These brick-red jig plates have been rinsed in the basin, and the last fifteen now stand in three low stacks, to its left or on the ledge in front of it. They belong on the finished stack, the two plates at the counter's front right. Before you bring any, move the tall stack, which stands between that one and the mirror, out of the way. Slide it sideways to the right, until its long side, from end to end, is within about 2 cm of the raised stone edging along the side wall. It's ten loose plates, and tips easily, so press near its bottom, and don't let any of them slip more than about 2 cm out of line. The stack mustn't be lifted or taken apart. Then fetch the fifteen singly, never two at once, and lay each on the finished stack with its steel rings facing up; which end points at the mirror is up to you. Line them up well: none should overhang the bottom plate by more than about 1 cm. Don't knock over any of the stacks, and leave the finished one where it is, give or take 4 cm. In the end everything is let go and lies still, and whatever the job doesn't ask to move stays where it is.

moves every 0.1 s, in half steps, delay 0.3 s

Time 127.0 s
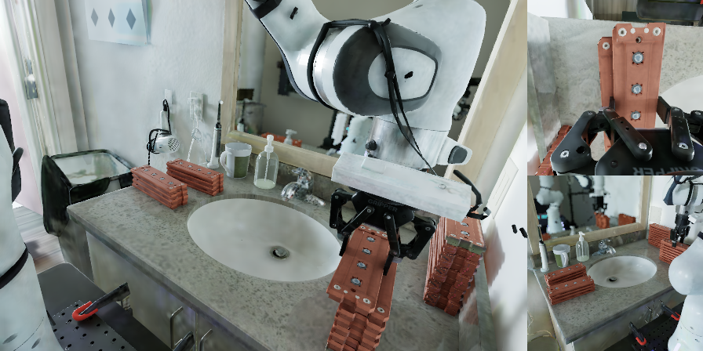C522 R546570337498600500414498550061e442454308

R535496500
R530496500
R522498501
R512500503
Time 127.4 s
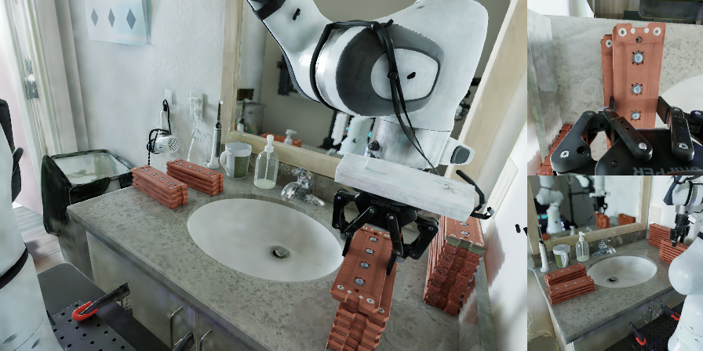C522 R548570337499600500414499550061e443454309

R503500503
hold
R495498502
R496498500
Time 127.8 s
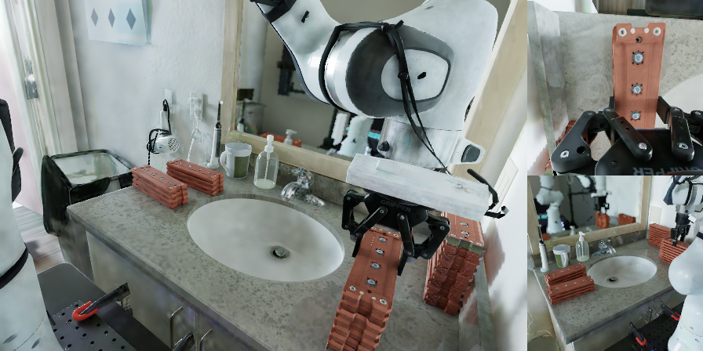C522 R551570336501600500414501550061e444454310

R496498500
R496498500
R496498500500500500514
R496498500500500500513
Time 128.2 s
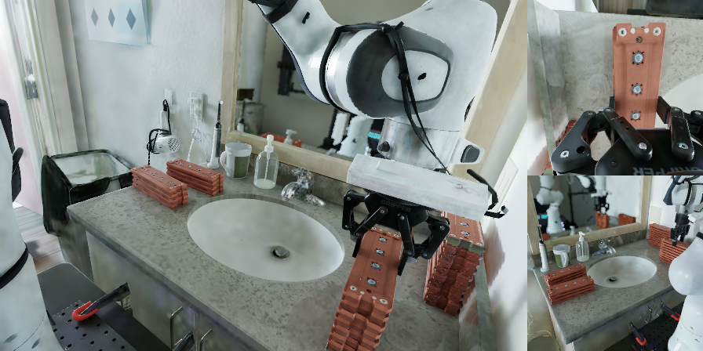C522 R551570337500600500413501550061e445454311

R496498500500500500513
R496498500500500500507
R496500498
R494502498
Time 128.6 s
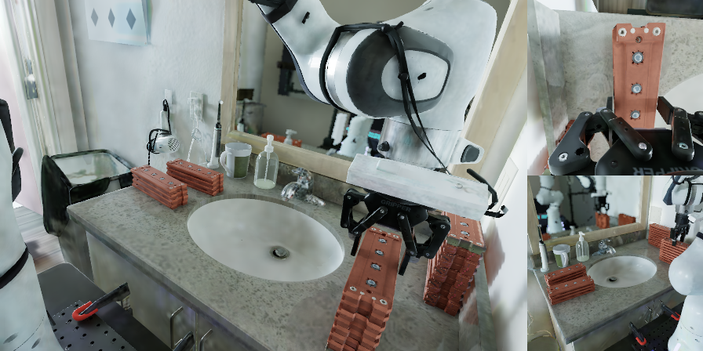C522 R551569337501600500413501550074e445454311

R494502498
R494504498
R494504498
R494504498
R494502498
R493488501499500502514
R492474503500500500514
R471456522500500500511
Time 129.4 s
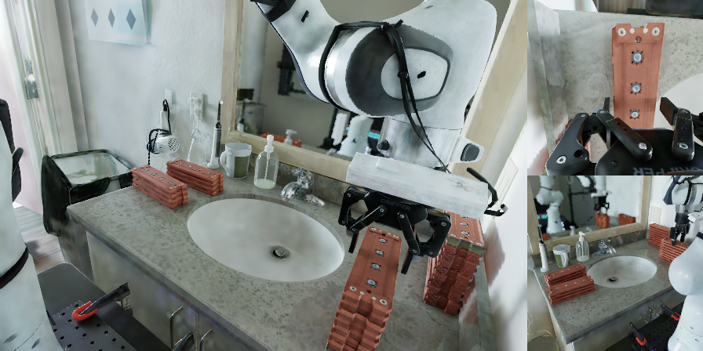C522 R551569337501600500413501550074e444454310

R450442540
R420444570497494501500
R395450592496490500500
R379466609496478500500
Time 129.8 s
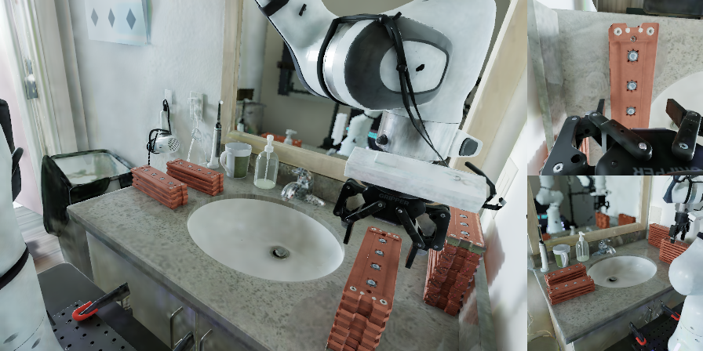C522 R548566339500600501413500549088e441454308

R374478616496470498500
R378490617496458498500
R381498614494450498500
R384504613494444498500
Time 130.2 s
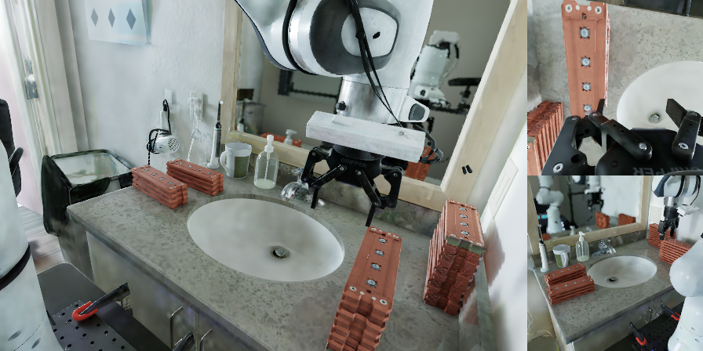C522 R533560357499600502408499539088e433452305

R388508613495438496500
R387512610497434497500
R387516610497432497500
R384520607499434497500
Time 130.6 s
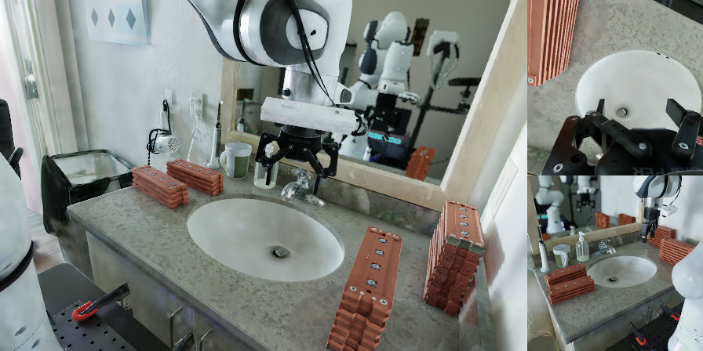C522 R514560377499600501401499513088e429452303

R380524607501434498500
R373530602503434499500
R370534601503434499500
R366540595502434501500
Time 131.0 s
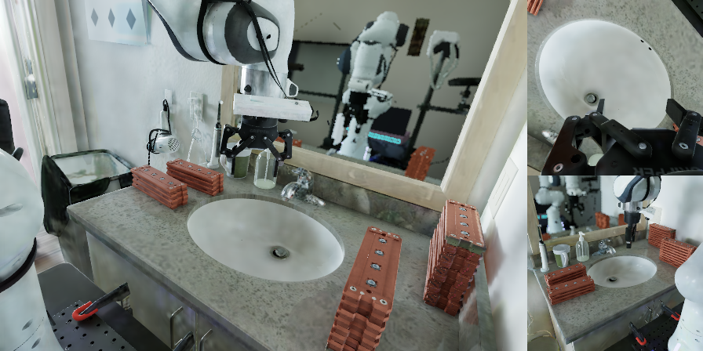C522 R494562393500600499402500479088e427452305

R363544591502434501500
R362550589501436503500
R360554588501440503500
R361560590501450503500
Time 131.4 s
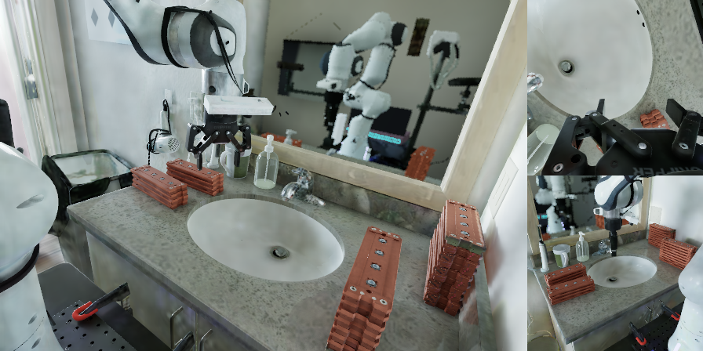C522 R472566407501600499415501447088e427452308

R364564594501458503500
R376566595501470503500
R387568595501478503500
R412570588499490502500
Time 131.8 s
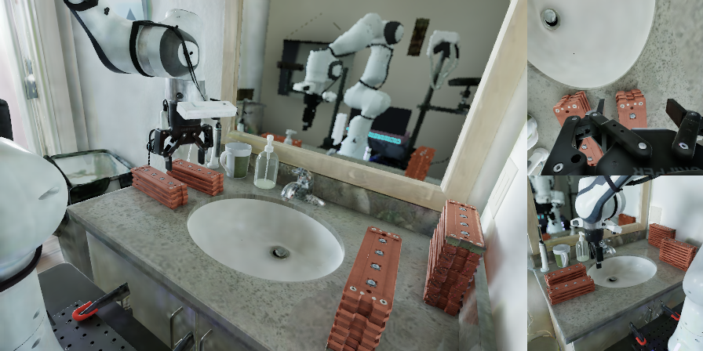C522 R450573418501600500433501426088e426452315

R428570580
R454564565
R475556552
R490538539
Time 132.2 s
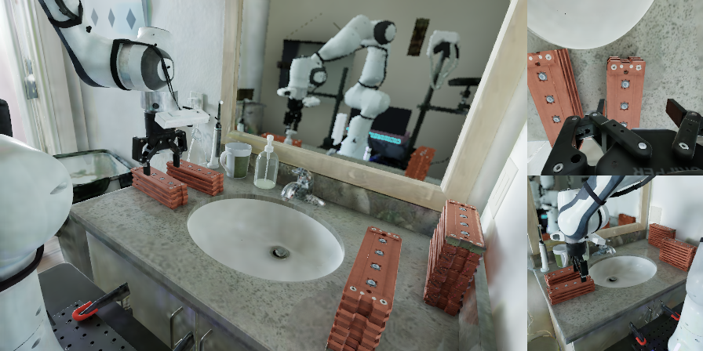C522 R434582427501600500441500419088e427454325

R497524532
R500512526
R499506523
R499504522
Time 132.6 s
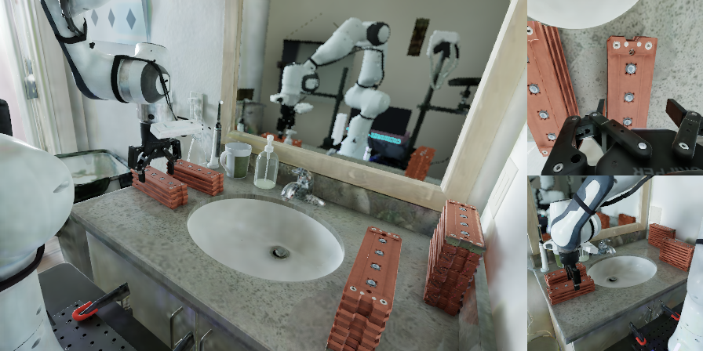C522 R431588431500600499441499419088e428456333

R499504522
R498506519
R499506513
R501506507
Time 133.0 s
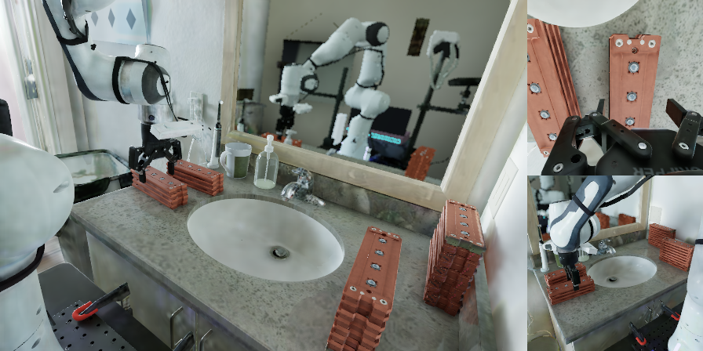C522 R431588432500600500441500419088e428457334

R503502503
R504500500
R503498499
hold
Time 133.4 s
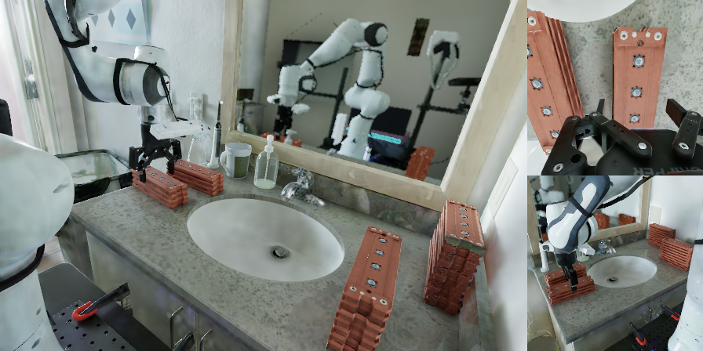C522 R430589434501600500440500420088e428457336

hold
hold
hold
hold
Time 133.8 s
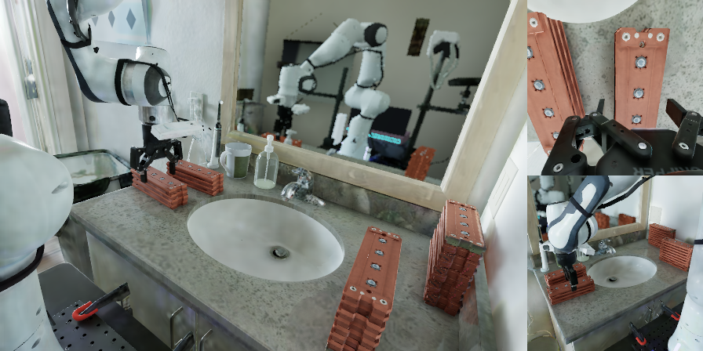C522 R431589434501600500440500420088e428457336

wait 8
R502498496500500500460
R502498496500500500460
R500500496500500500460
R500500496499500502460
R500500496499500502460
R501502498500500500460
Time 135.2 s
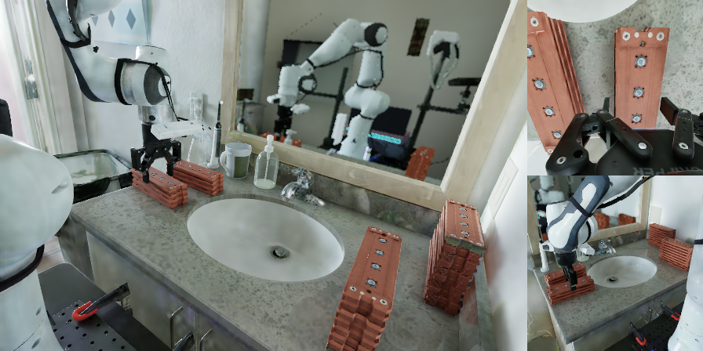C522 R431589434501600500440501420065e428457336

R501500498500500500460
R501500498500500500460
hold
hold
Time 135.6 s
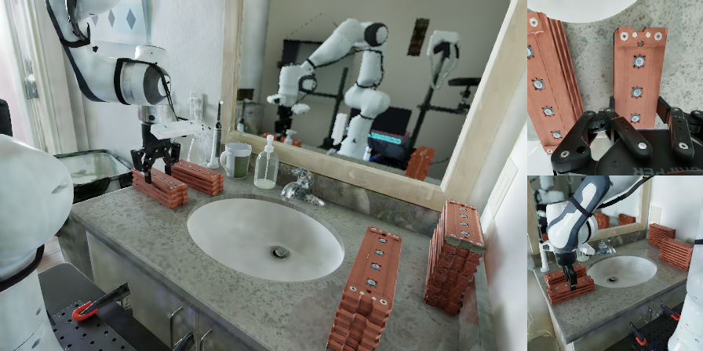C522 R431589434501600500440500420061e428457335

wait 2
R504488495
R508476492
R527456477
R544438462
R573424436499504502490
R591418415501510503490
R605420397500522504490
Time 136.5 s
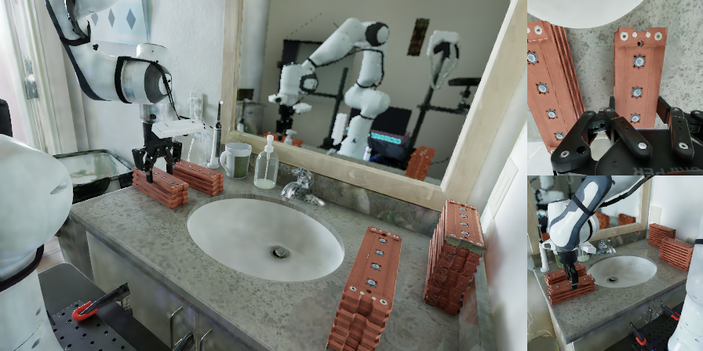C522 R434586432502600500440501420061e428456331

R609424388500530504490
R610432386500542504490
R607438387503550503490
R606446389503558503490
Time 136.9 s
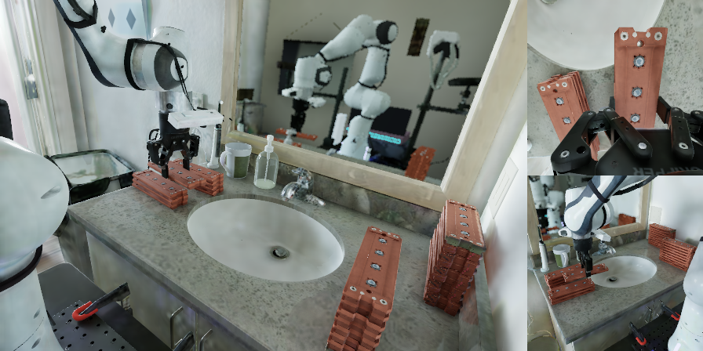C522 R452576419502600499432501427061e427453318

R606450391503564503490
R609454392501566503490
R613456394501566503490
R618458394500566500490
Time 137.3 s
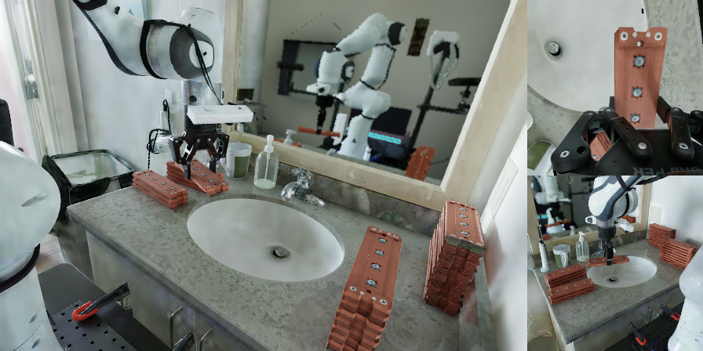C522 R471569402501600500415501448061e424452305

R622460394498566499490
R624464394498566499490
R626466395498566499490
R627468398497566501490
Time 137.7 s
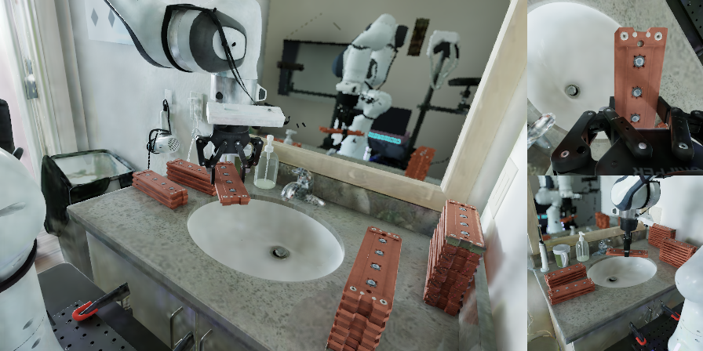C522 R490564385500600501402500479061e422452297

R632468400496566500490
R636470402496564500490
R642476402495560502490
R646486404493552501490
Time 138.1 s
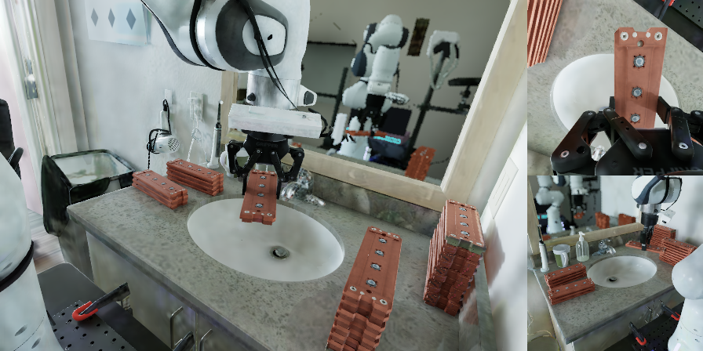C522 R508561367500600503401500513061e421453296

R650494404492544503490
R643504409492532503490
R638512416492522503490
R620522434492510503490
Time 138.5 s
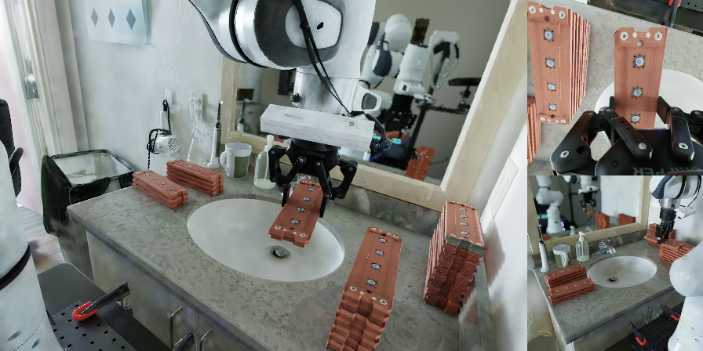C522 R527559350502600504408500539061e425453298

R606530450494504504490
R583534475
R564534493
R546522505
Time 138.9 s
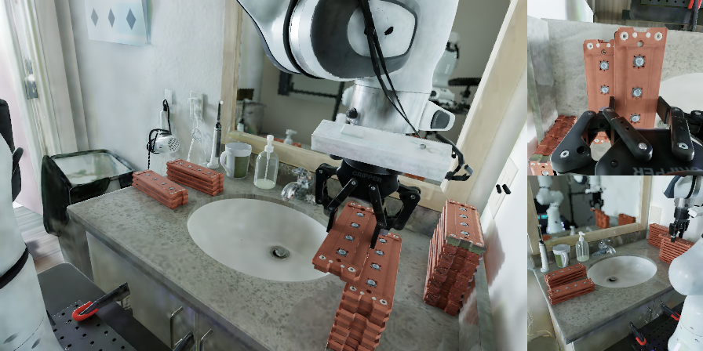C522 R542562336501600501413500549061e434453303

R536510511
R531498513
R528498512
R528498512
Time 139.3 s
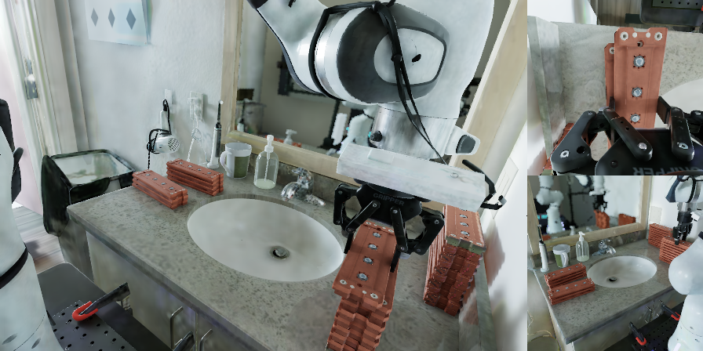C522 R546566334500600499413500549061e440453307

R528498512
R524498510
R517500505
R509500504
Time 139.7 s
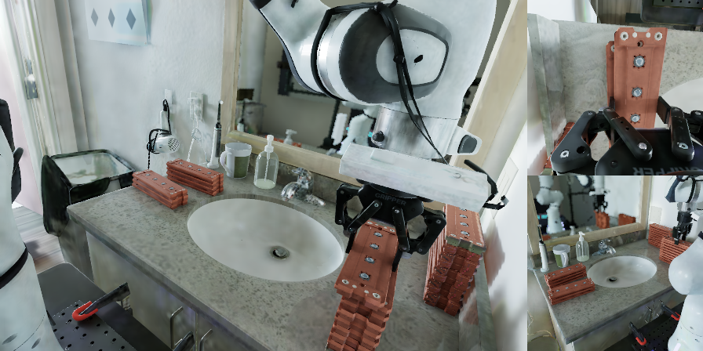C522 R547566335500600500413500549061e441453307

hold
hold
R496498500
R494498499
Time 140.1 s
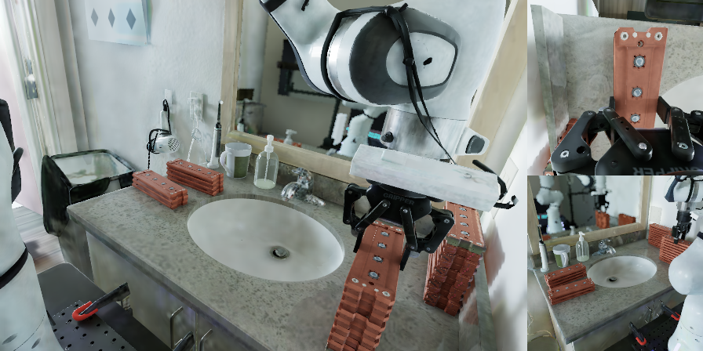C522 R550566335500600500412500548061e443454309

R494498499
R494498499
R494498499
R494498499
R494498499
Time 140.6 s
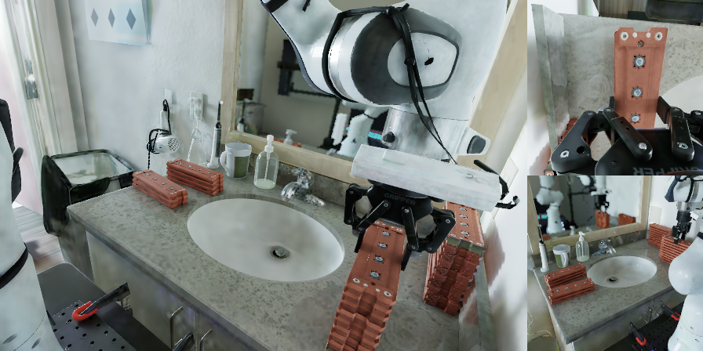C522 R550566335500600500412500548061e443454309

R494498499
R494498499
R494498499
R494498499
R496498500
R496500500
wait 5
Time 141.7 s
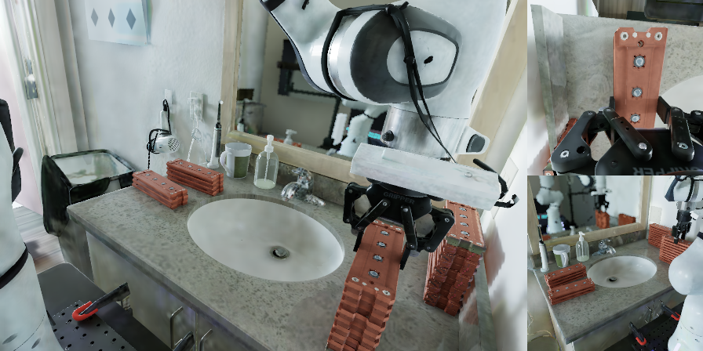C522 R550566335500600500412500548061e443454309

hold
R502500501501500498514
R502500501501500498513
R502500501501500498513
R502500501498500499507
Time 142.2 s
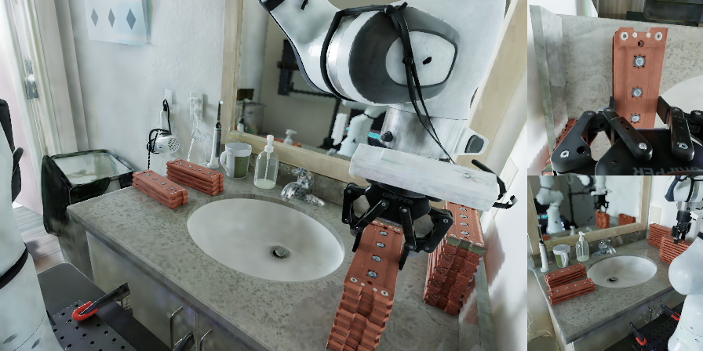C522 R549566335500600500412500548061e442454309

R500504500
R501506498
R501506498
R502506496
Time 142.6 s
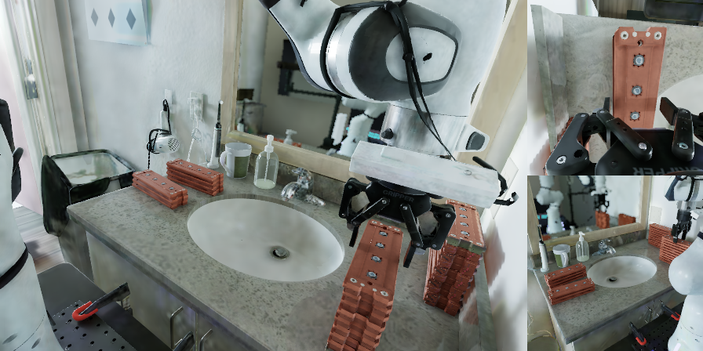C522 R550565336500600500412500548074e442454308

R503504497
R503504497
R505502498
R503490499498500499514
R499476502498500499514
R478454521498500499511
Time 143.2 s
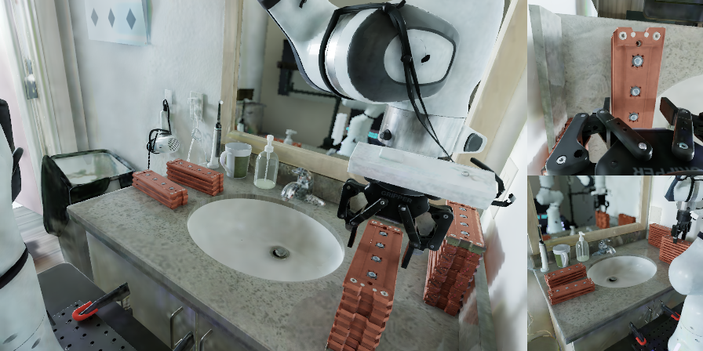C522 R549566336500600500412500548074e442454308

R459434539
R423430573500494500500
R395434597500488500500
R375456614500476500500
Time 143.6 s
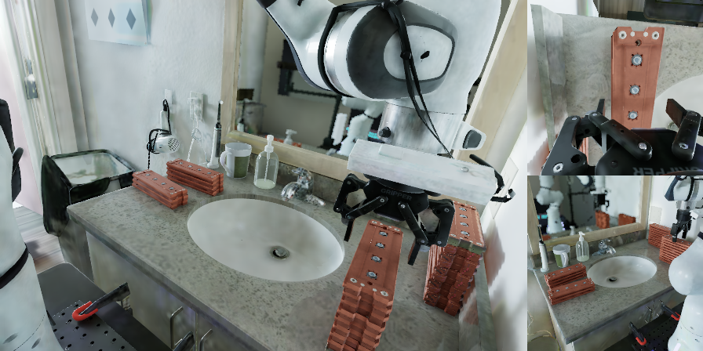C522 R548563338500600500412501547088e439453307

R366474619500468500500
R366490619499458502500
R369500618499450502500
R373508618497444501500
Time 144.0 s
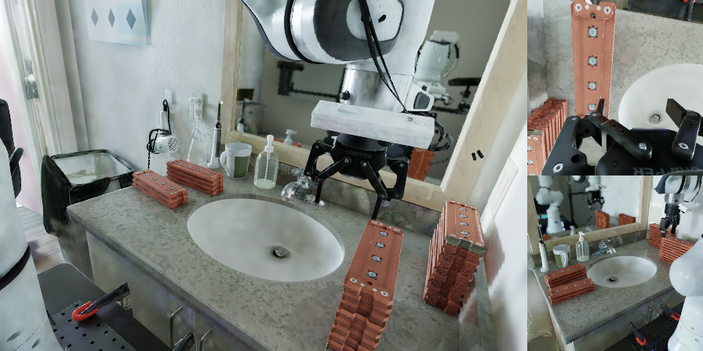C522 R534556356501600500407501537088e432452304

R376512616499438502500
R377518615500436500500
R377522613502434501500
R372526610504434502500
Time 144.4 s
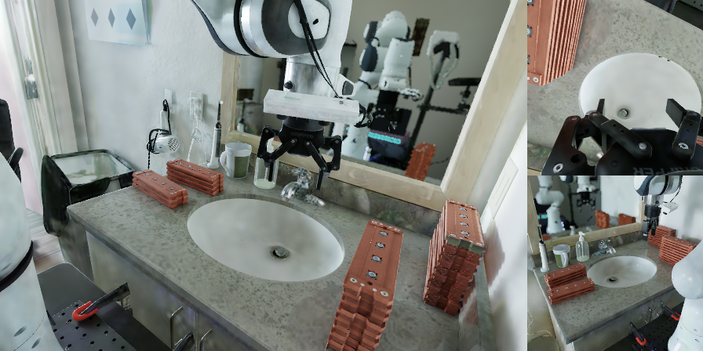C522 R514557376501600499401501511088e428452303

R368530609503434503500
R363536602505434504500
R361542599505434504500
R358548593502436505500
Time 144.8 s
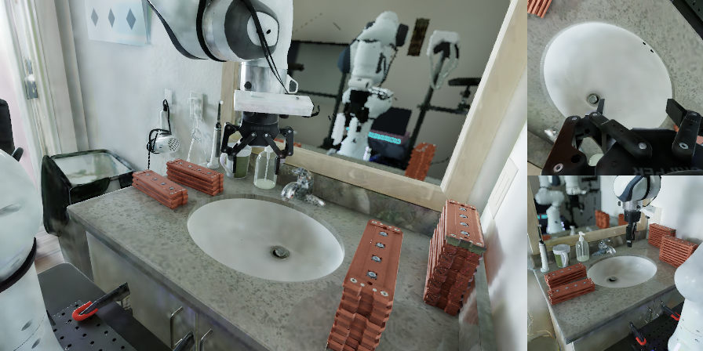C522 R495561393502600498403502478088e427452304

R355552588502436505500
R354556585502438505500
R355558584502440505500
R357564584502450505500
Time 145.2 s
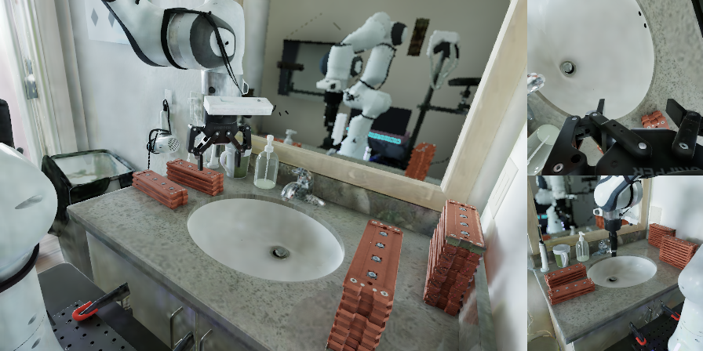C522 R473567407503600499415502447088e427452309

R358568587501456507500
R371572586499468506500
R385574590499478506500
R410572583499490506500
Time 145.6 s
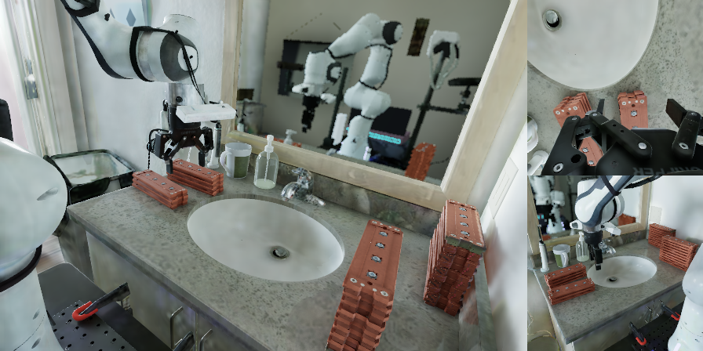C522 R450576419503600500433502426088e427453317

R429572574
R456562557
R475552544
R490532533
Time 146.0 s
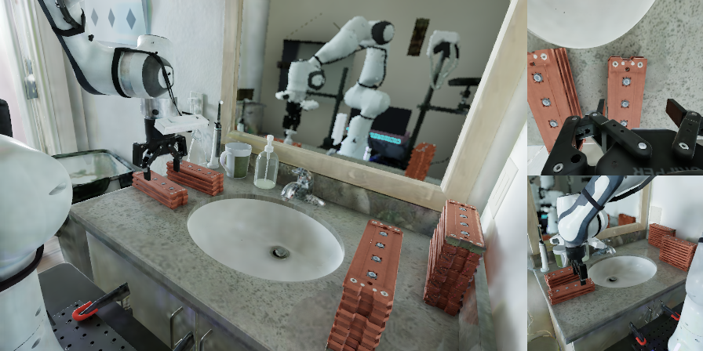C522 R434586428501600500441501419088e427455328

R496514524
R498502521
R499498517
R500496515
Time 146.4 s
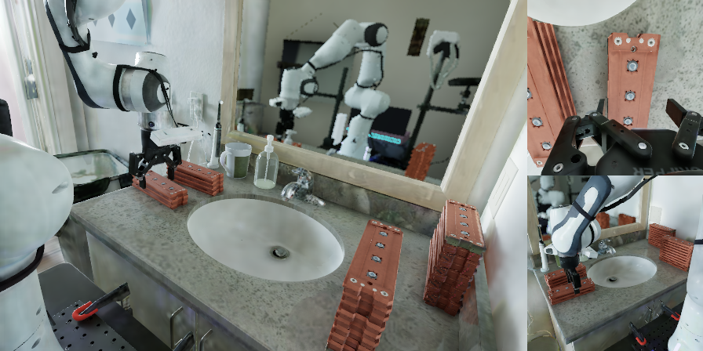C522 R431593431500600499441499419088e428457336

R498498514
R499500513
R499502508
R500502504
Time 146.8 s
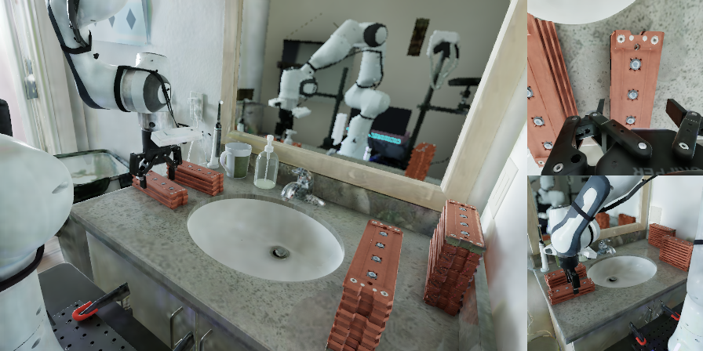C522 R431593432500600500440500420088e429458337

hold
hold
R503498497
R502498496
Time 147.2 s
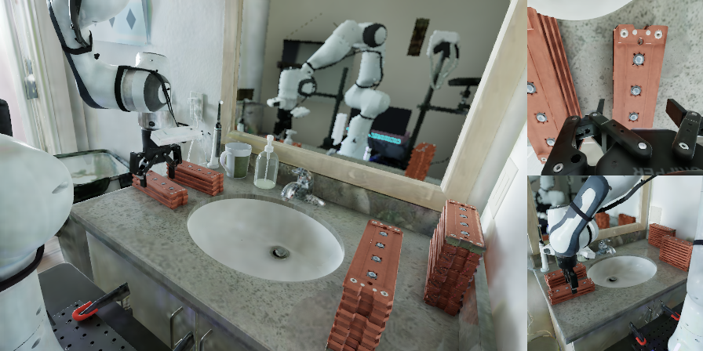C522 R430593434500600500440500420088e429458338

R502498496
hold
hold
hold
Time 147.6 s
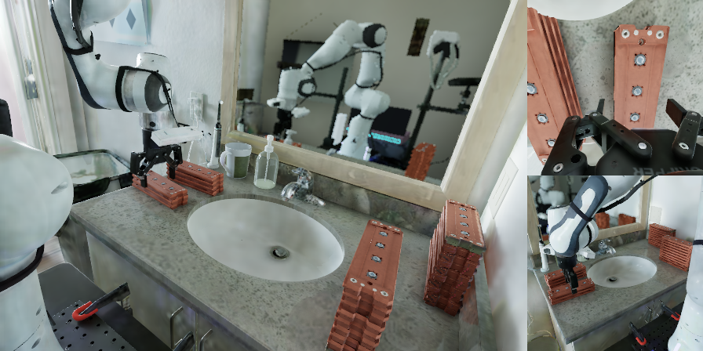C522 R431593434500600500440500420088e429458338

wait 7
R501498498500498500460
R501498498500498500460
R501498498500500500460
R501498498500500500460
R500498500500500500460
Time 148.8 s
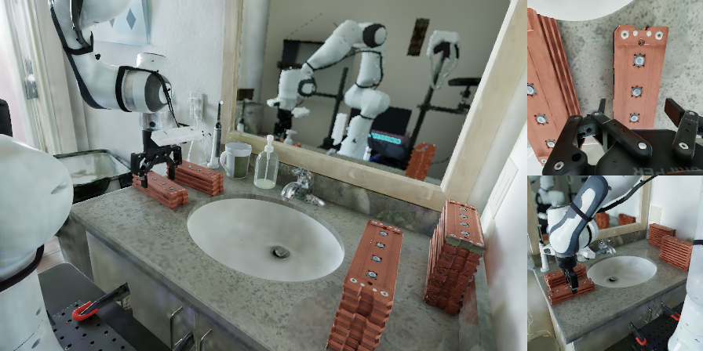C522 R431593434500600500440500420075e429458338

R498500499500498500460
R498498499500498500460
R498498499500498500460
hold
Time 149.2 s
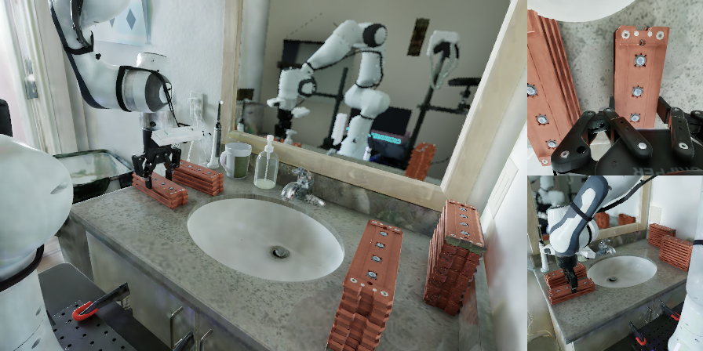C522 R431593434500600500440500420061e429458338

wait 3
R503486497
R507474494
R527454479
R546438463502502501490
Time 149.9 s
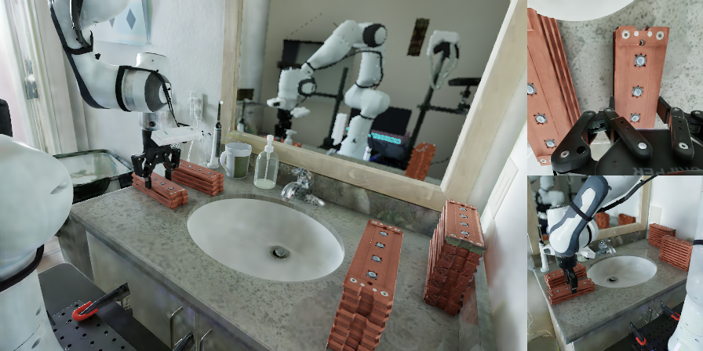C522 R431593433500600499441500420061e429458337

R577426437502510501490
R597420416504516502490
R611422398503528503490
R615428389505536504490
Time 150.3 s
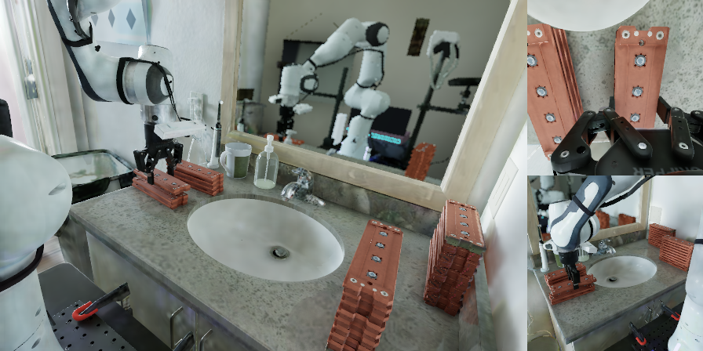C522 R436586430502600499441500419061e428456331

R615434384505546504490
R613442385505554504490
R612446387507560505490
R611450389507566505490
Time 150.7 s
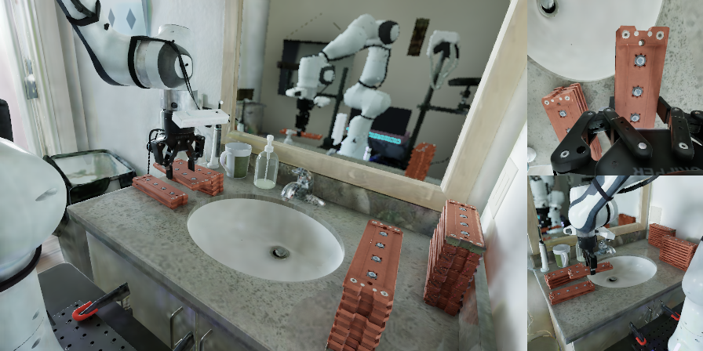C522 R456575415503600498429501429061e427453316

R612454391505570504490
R613458394506570502490
R617462396504570502490
R621464395503570499490
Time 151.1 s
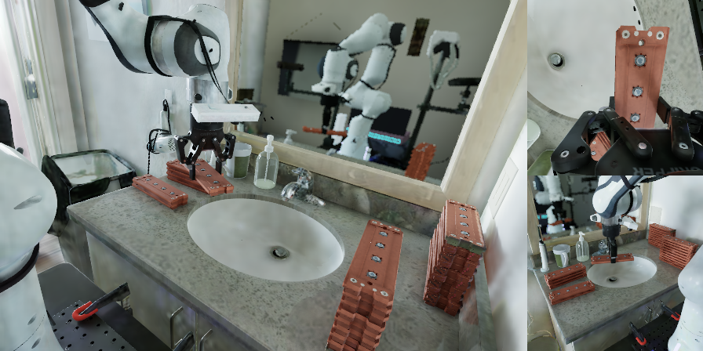C522 R475567398501600498412500453061e424452303

R626468395503570499490
R627468396503570499490
R631470397500570500490
R634468401500570500490
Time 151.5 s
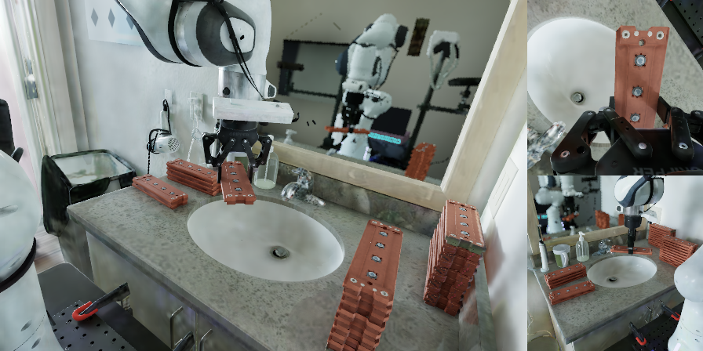C522 R494562381500600499401500485061e421453297

R640472403500568500490
R643478405498564499490
R648488405497556501490
R650496404497548503490
